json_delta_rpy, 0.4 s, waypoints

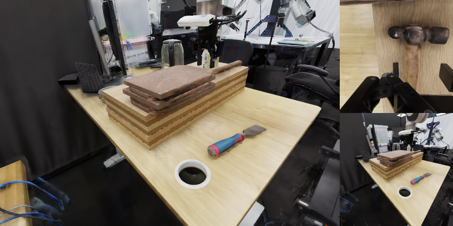R 622 -15 183, -1 0 -100, 100 5 -1, 62. Camera 164 513 357, 70 -51 -50, -61 -79 -4

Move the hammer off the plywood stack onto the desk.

{"arm": {"position": {"x": 0.6, "y": -1.3, "z": -25.6}, "rotation": {"roll": 0.2, "pitch": -0.6, "yaw": 0.9}, "grip": 0.70}}
